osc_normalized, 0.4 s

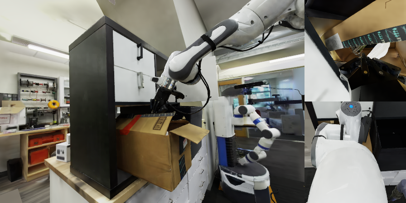R 727 5 309, 49 4 -87, -83 32 -46, 1. Camera 367 522 356, 57 -82 6, -82 -57 -5

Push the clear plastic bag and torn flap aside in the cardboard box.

[0.125, 0.017, -0.238, 0.037, 0.037, -0.007, 0.99]
